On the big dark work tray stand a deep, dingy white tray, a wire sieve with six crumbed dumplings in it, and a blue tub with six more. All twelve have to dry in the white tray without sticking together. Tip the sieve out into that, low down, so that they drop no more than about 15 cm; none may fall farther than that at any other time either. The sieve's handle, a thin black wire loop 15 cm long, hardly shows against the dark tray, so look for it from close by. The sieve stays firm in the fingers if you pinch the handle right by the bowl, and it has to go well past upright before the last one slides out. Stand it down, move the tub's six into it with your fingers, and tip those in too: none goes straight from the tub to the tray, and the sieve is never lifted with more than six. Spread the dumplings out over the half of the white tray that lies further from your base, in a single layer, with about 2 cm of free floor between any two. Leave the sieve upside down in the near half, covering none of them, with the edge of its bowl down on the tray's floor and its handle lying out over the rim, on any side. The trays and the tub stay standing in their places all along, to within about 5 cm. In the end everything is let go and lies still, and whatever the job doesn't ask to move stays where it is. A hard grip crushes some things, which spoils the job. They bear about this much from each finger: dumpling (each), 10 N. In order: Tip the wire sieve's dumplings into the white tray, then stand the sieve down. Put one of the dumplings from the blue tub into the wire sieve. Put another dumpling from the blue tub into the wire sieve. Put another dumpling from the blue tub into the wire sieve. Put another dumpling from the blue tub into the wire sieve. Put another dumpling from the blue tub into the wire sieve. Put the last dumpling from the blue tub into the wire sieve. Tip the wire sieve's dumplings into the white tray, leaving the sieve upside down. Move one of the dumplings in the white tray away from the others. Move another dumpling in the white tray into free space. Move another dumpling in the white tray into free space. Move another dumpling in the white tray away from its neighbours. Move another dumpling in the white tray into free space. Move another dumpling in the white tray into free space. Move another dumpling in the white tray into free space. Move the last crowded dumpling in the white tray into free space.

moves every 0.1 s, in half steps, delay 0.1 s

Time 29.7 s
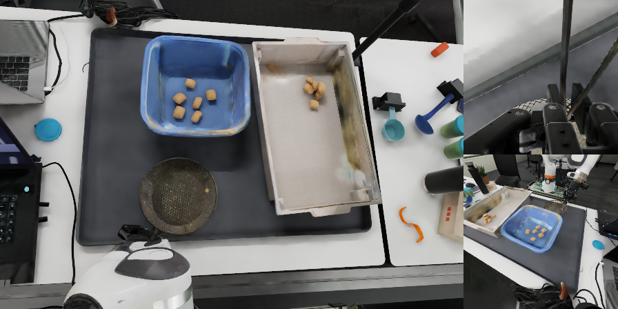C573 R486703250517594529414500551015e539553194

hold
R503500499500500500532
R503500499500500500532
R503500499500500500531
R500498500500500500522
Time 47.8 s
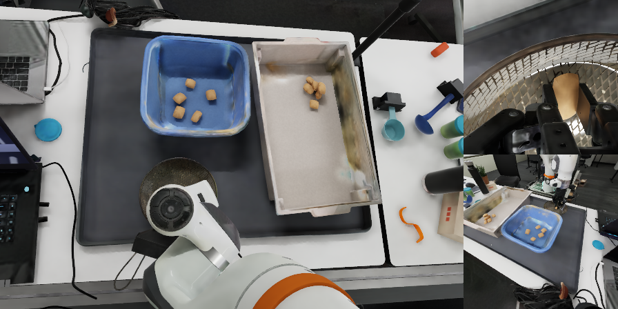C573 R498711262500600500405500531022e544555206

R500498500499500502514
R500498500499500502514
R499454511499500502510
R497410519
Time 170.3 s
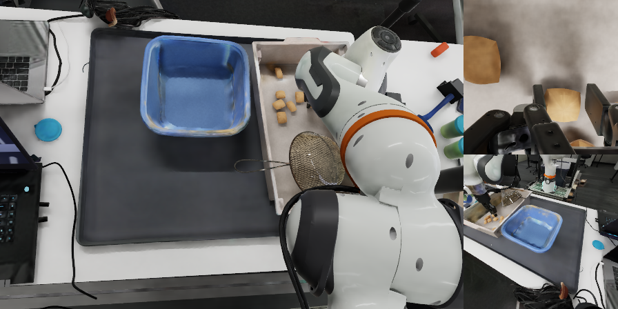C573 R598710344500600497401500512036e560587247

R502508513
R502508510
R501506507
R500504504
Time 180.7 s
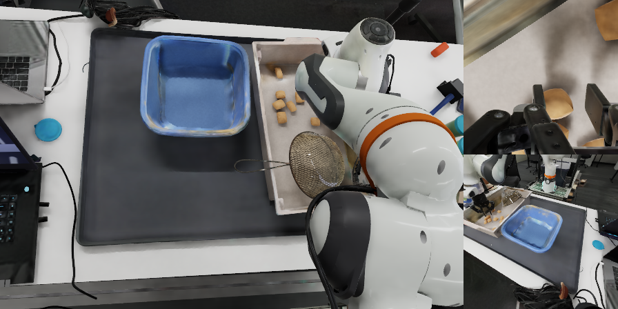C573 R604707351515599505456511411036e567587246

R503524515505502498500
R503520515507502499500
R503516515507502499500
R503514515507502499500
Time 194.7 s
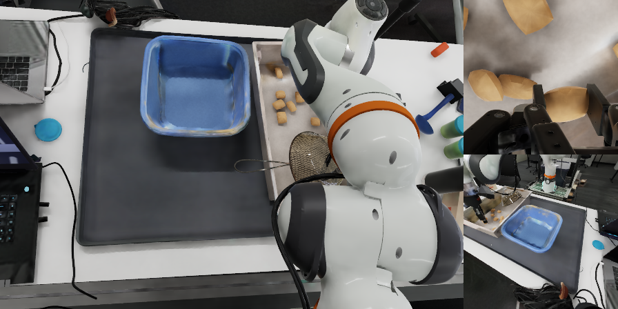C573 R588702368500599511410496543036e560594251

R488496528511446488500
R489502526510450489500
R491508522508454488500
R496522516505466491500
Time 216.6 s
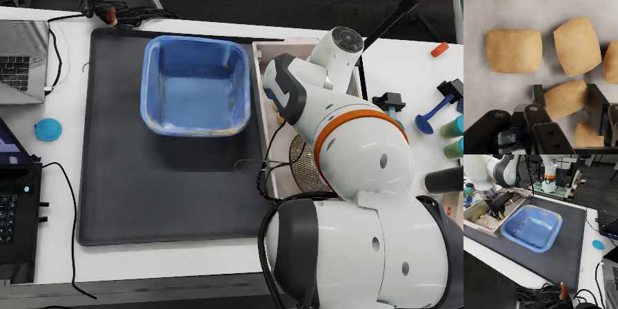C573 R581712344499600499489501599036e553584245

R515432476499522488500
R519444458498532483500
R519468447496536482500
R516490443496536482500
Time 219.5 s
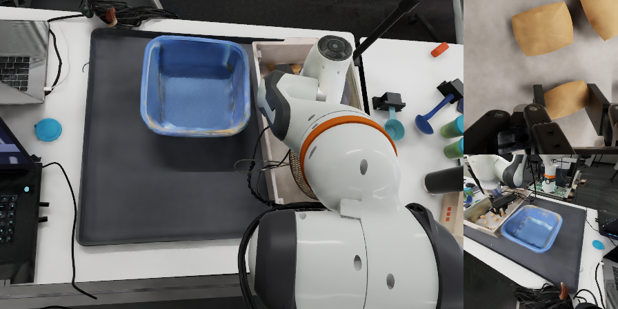C573 R587711336514599497517501598036e547581242

R500498500500500500513
R497464501499494502510
R497432501499488502500
R492432503498474504500
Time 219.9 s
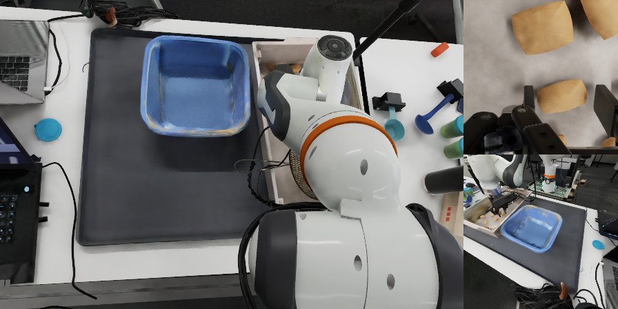C573 R587710336514599497516500599049e547580242

R488442498495462504500
R484464492493452505500
R480484487492446507500
R478494486489442508500
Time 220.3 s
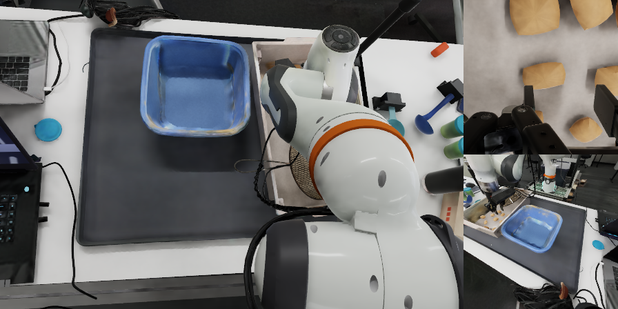C573 R586703338515599500500500600049e548577239

R480496490492440507500
R485494494494440508500
R484492496494440508500
R485490499496438507500
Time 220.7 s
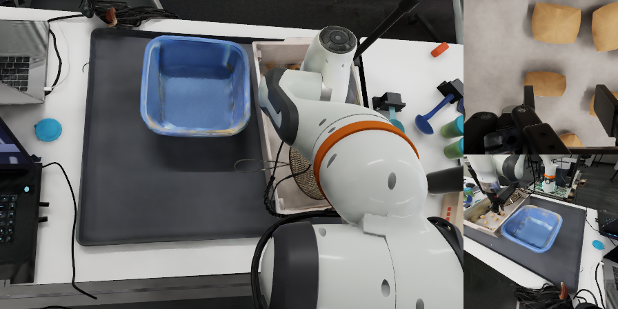C573 R584703338514599500474504596049e550576239

R484490501496438507500
R482492500496438507500
R483492498496440507500
R485492499496440507500
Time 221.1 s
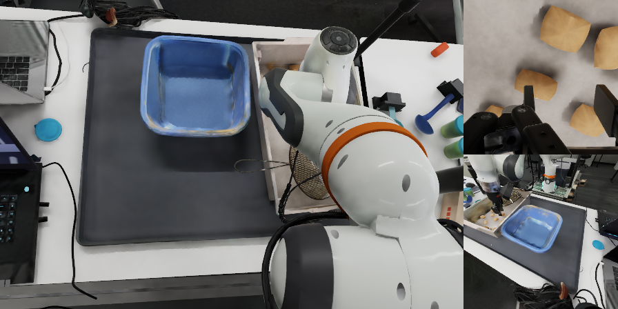C573 R582703339512599501447505585049e552576238

R485492499496438507500
R487490500496438507500
R487490500497438505500
R487490500495440504500
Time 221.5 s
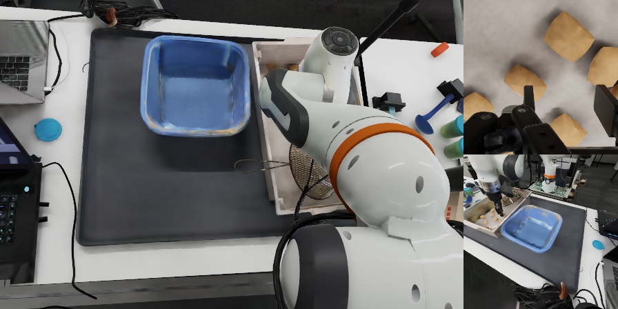C573 R580703340509600502426506567049e554575238

R487490500495440504500
R484492501495440504500
R486492502497438505500
R487490502496438507500
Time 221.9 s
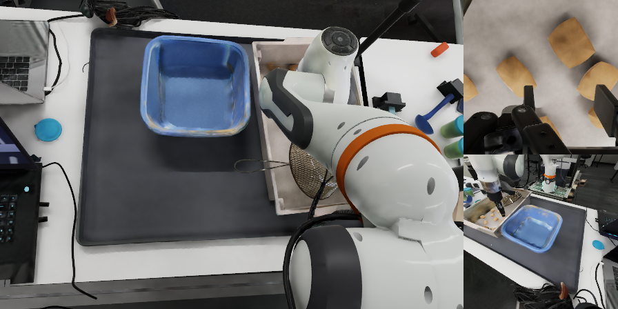C573 R577704340508600502410506544049e557575238

R489490503497438505500
R490488506497440505500
R489488508495440504500
R486490509495440504500
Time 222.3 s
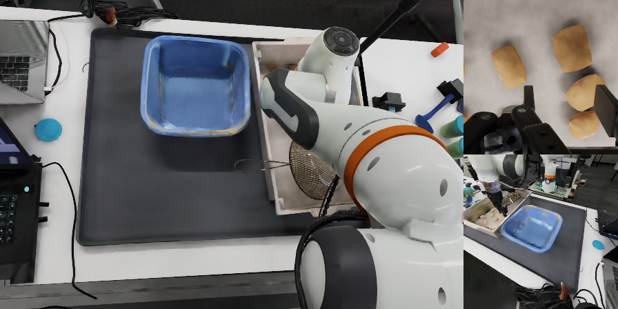C573 R576704341505600503402505517049e559575238

R487490507495438504500
R488492505493438505500
R490492506493438505500
R492494507493440505500
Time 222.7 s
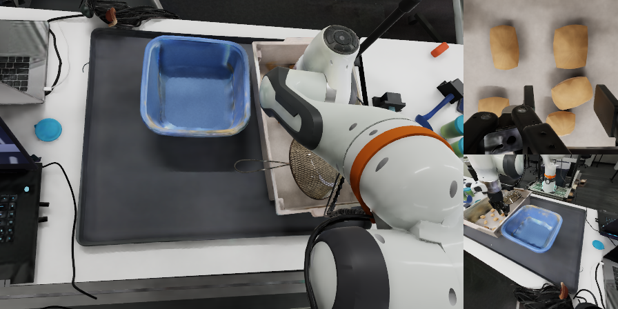C573 R573703342504600503401504488049e561575237

R491494509493440505500
R491498509493440505500
R490500511493440505500
R493502510494456503500e507516513
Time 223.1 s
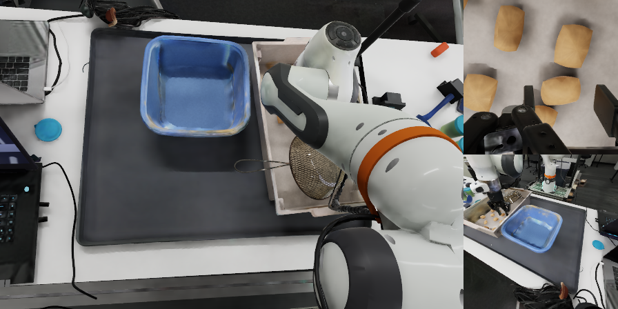C573 R571702342502600502408503461049e563575237

R497502510494472503500e502514513
R498502508494484503500
R499502506495490504500
R499500506496492503500
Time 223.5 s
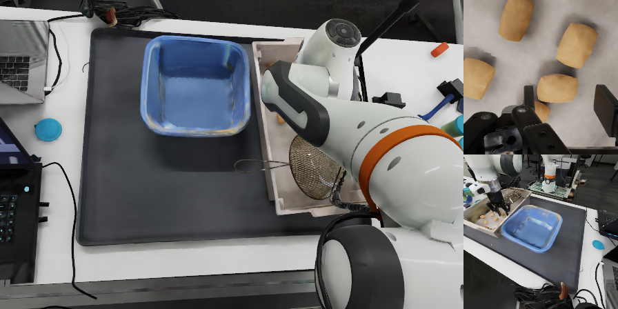C573 R571702342502600501414502450049e563576238

R497500505496494503500
R497500505496496503500
R497500505
R496502503
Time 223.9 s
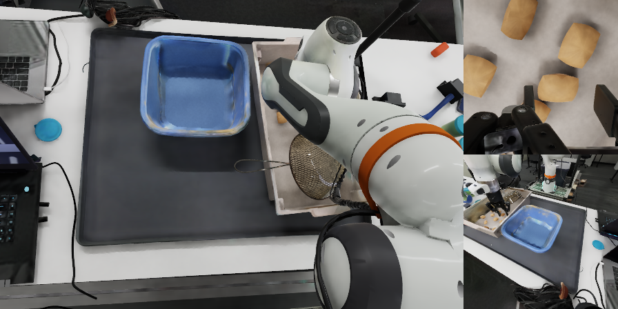C573 R571702343501600500415501447049e563577239

R497502501
hold
hold
hold
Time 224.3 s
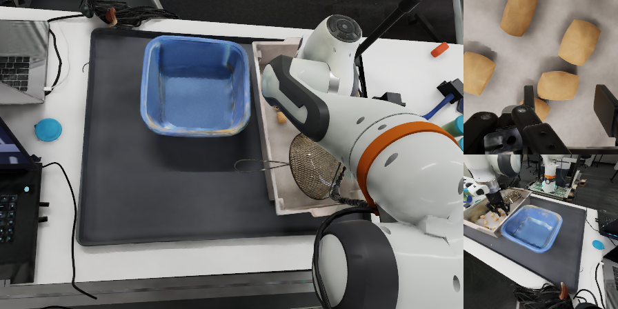C573 R571703343500600499415500447049e563577239

hold
R501512498
R501524498
R502534496
R503532499
R503530504
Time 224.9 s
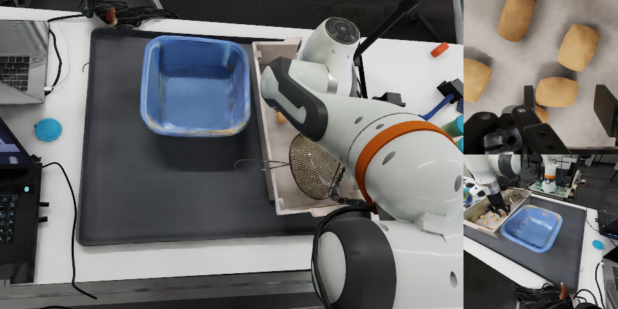C573 R571705342500600498415499447049e563578240

R503524508
R501522512
R501522512506500501500
R501520512506500501500
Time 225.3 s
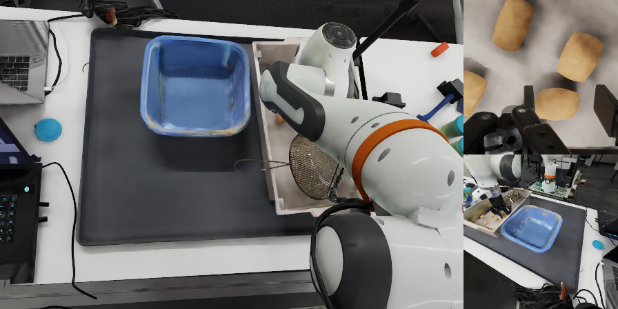C573 R571709341500600497415498447049e564580241

R501520512506500501500
R501516512
R502514513
R502508513
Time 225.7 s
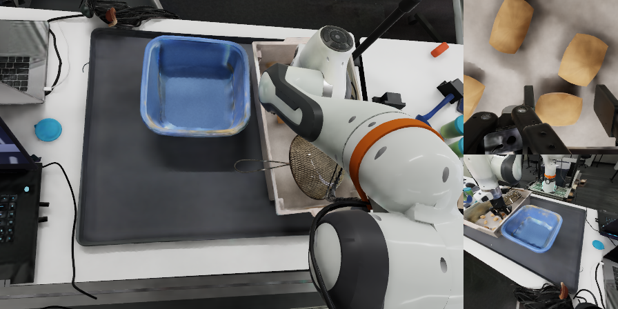C573 R571711341500600497415498447049e564581242

R502506513
R502504510
R502504510
R501504507
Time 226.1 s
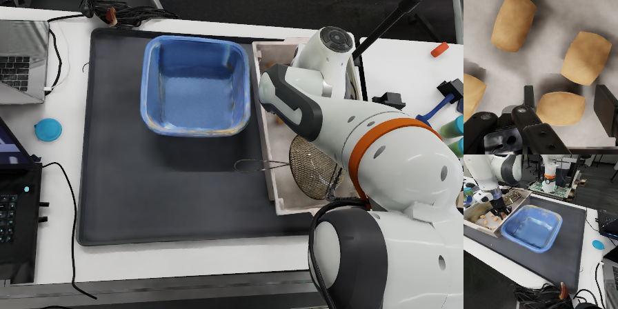C573 R571711342500600498415499447049e564581242

R501504503
hold
hold
hold
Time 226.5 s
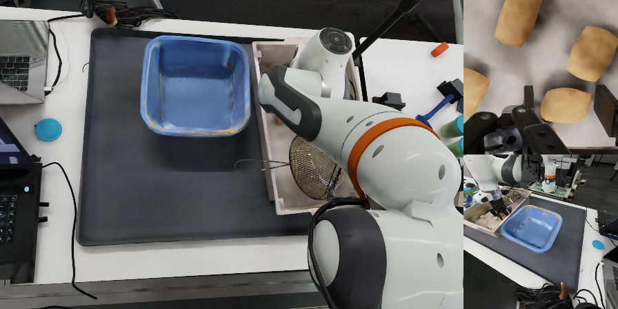C573 R571712343500600500415500447049e564582243

R499498497
R497498496
R497498496
R497498496
R497498496
R497498496
R499498497
hold
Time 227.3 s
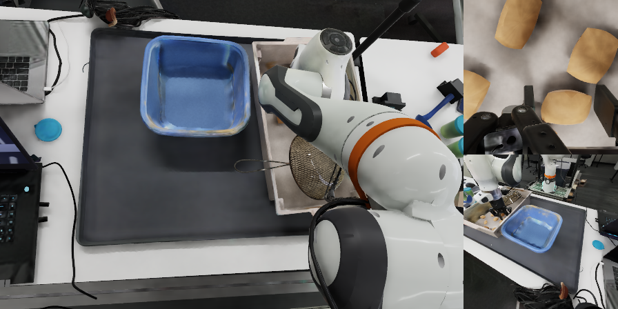C573 R571712343500600499415499447049e564582243

hold
R501496498
R498496499
R498496499
R498496499501500498487
R501496498499500497487
R501498498499500497490
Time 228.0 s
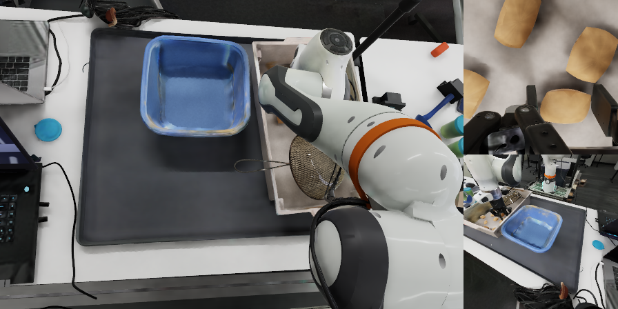C573 R571712343499600500415499447041e564581242

hold
R498468504500492500500
R495436509502486501500
R488438519503472504500
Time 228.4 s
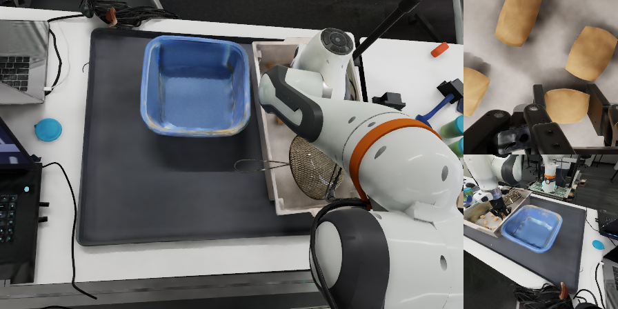C573 R571710343499600501416500446036e564581242

R483452525503462508500
R478476529502454510500
R479496536502450513500
R478504543502448513500
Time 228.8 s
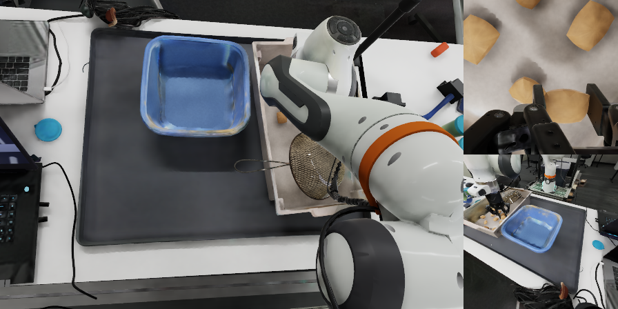C573 R568703346497600504428501431036e565578240

R477510549503446515500
R476514555503446515500
R477514558503446515500
R478516556503450515500
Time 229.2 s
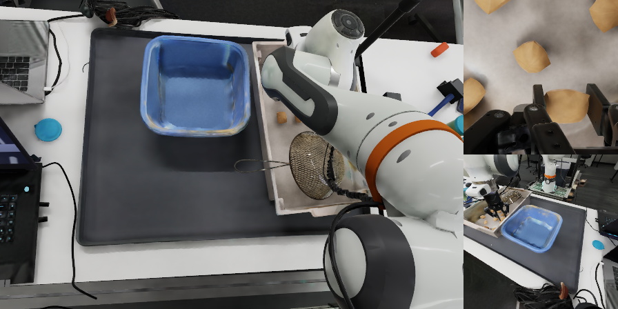C573 R564702351491599506449500414036e568581241

R480518552503454515500
R486528545502466513500
R491536536499476511500
R494540529498484508500
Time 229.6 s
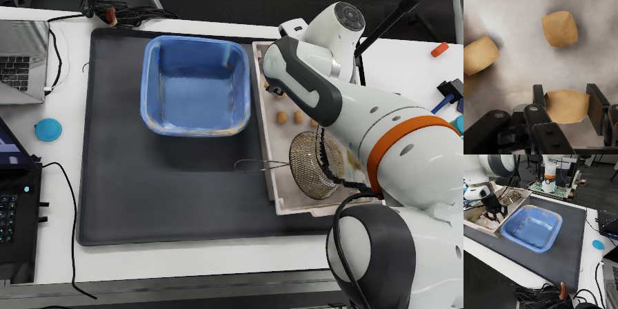C573 R561703356486599506469501405036e571585244

R495532522496492507500
R497528519497494505500
R498526517497496505500
R501526516497496505500
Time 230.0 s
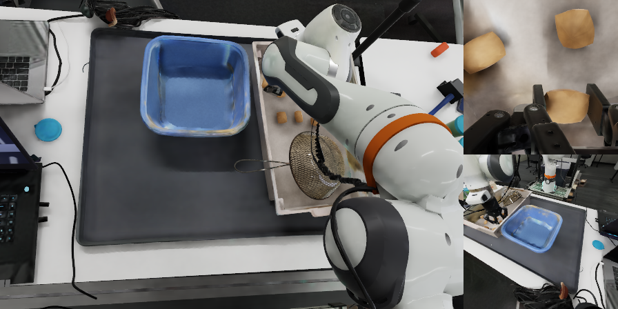C573 R560706357484599505474501404036e571589246

R501526516497496505500
R501526516
R501526516
R501522516
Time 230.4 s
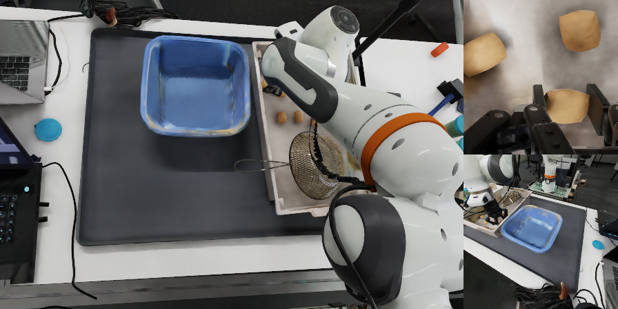C573 R560708357483598505475501403036e572591247

R502518514
R502514514
R502512514
R502510514
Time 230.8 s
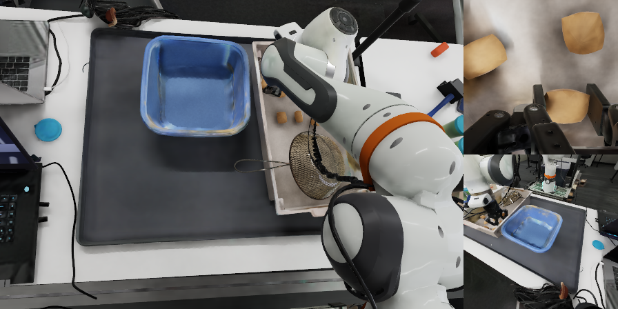C573 R560710358483598505475500403036e572592248

R502512513
R501510512
R502508510
R501502507
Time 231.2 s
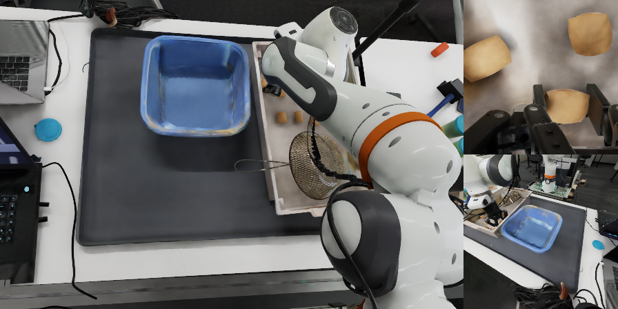C573 R560711359482598504476500403036e572593249

hold
hold
R499496497
R500498496
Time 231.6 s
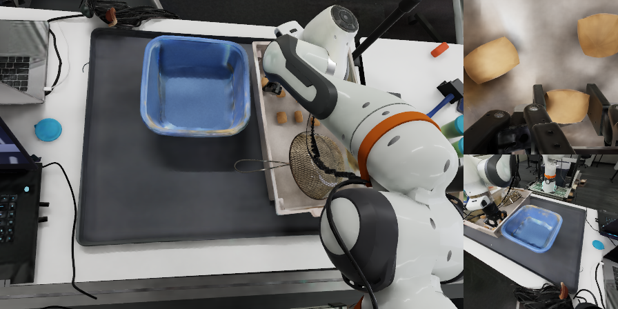C573 R560711360481598504476499403036e573595249

R500498496
R500498496
R500498496
R500498496
R500498496
R500498496
R500498496501500498510
R500498496501500498510
R504454493501502498508
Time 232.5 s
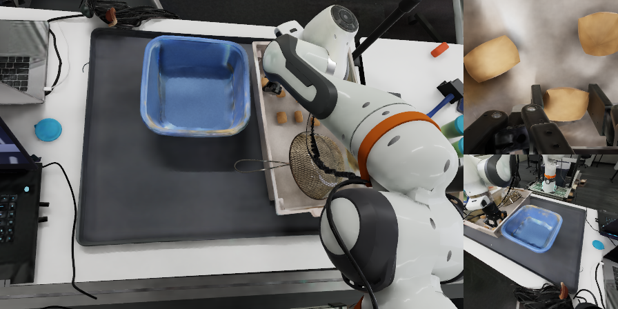C573 R560711360481598504476499403043e573594249

R508408493501504498500
R531374480497518496500
R552356466495534497500
R562360455493548496500
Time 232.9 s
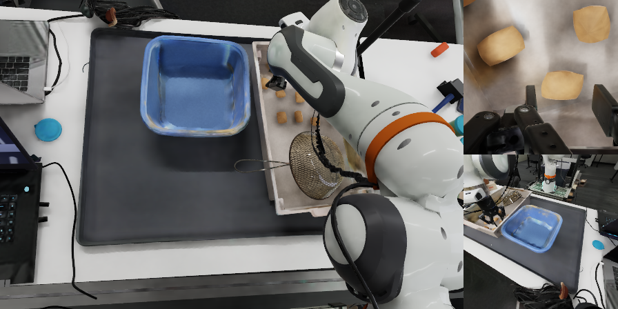C573 R562701360482598505473500404047e572589246

R564374450491554495500
R554392452489556494500
R542404459491556495500
R534412466491558495500
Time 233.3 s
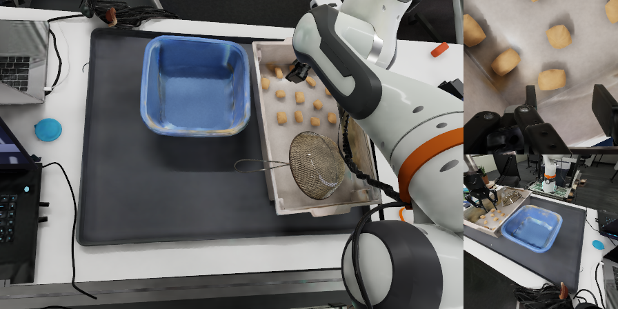C573 R572681356486599505452498412047e572578238

R531414471491560495500
R530414473491560495500
R530412477491560495500
R530410477491560495500
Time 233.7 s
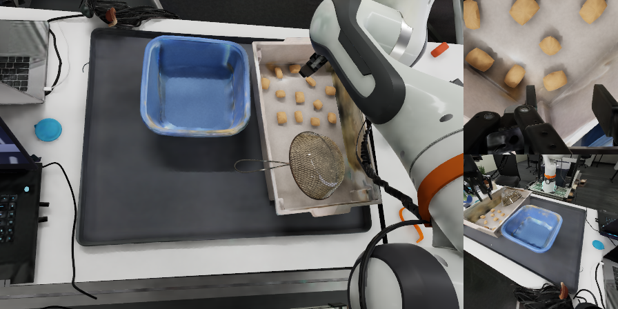C573 R577668352490599505431496428047e570572232

R530408482493560496500
R531406484493560496500
R531406489493558496500
R531408489493558496500
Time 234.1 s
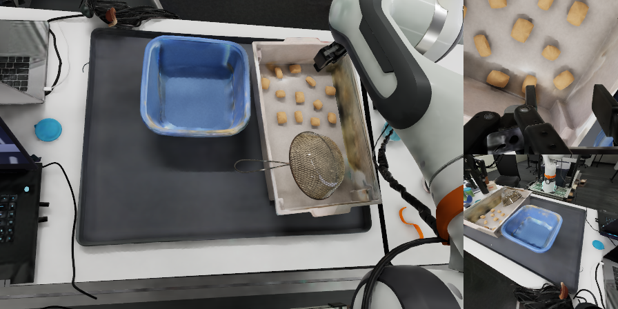C573 R582655348493600503414495449047e568567228

R531408492494558495500
R533408492492560494500
R535408493492560494500
R537408494492560494500
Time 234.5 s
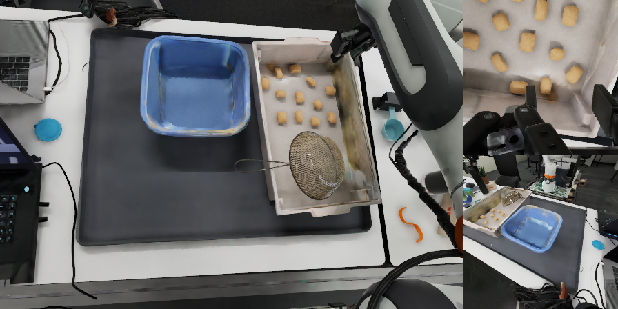C573 R586641345495600501404495474047e567565225

R539410495491558491500
R540410496491558491500
R542410497492560489500
R533438506494544490500
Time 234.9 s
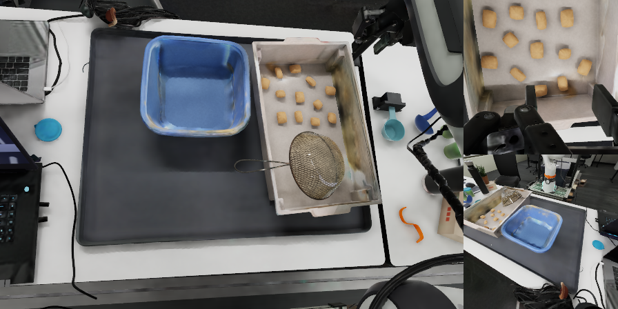C573 R591627341496600498400496501047e567565224

R525466513496528491500
R517494520497516492500
R514508521497512492500
R512510520497510492500
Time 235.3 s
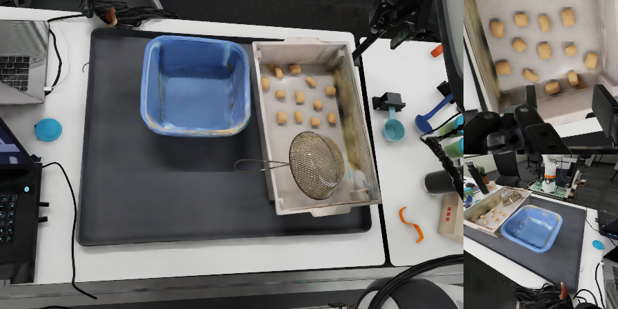C573 R593620340496600497401497513047e567565225

R513508518497508492500
R510502516498506495500
R507498513
R505494507
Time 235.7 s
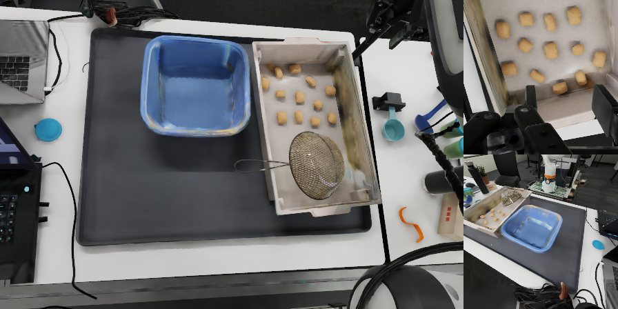C573 R594622342499600495401500516047e567567227

R504492502
R501494498
hold
hold
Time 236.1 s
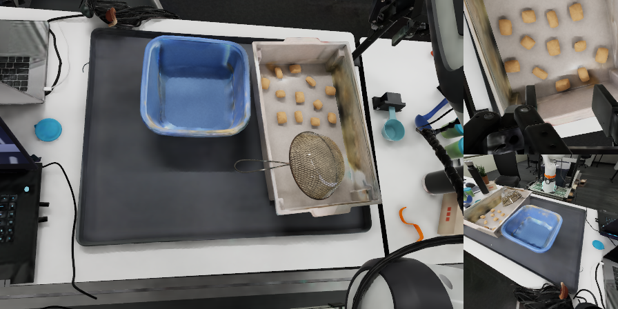C573 R594621343500600496401500517047e567568229

hold
hold
hold
hold
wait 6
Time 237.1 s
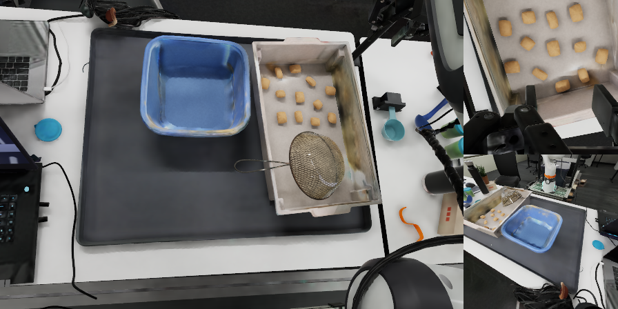C573 R594621343500600495401500517047e567568229

hold
hold
hold
hold
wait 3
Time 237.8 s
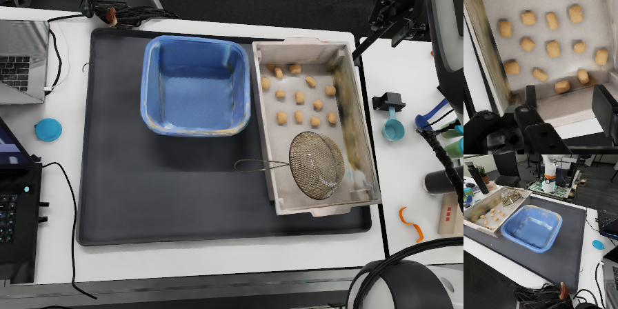C573 R594621342500600495401500517047e567568228

hold
R501502503
R500500504
R502500505
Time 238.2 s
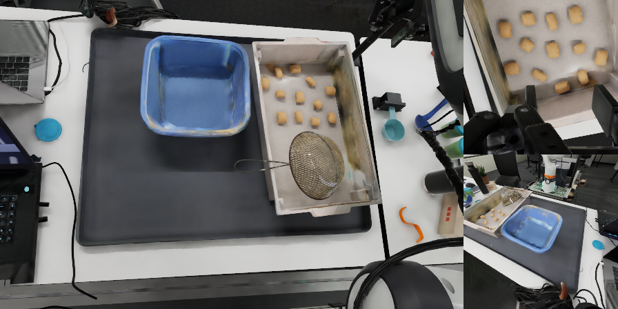C573 R594621342499600495401500517047e567568228

R502500505
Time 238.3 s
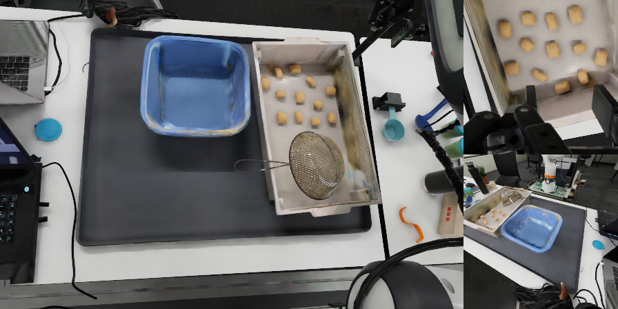C573 R594621342499600495401500517047e567568228

done
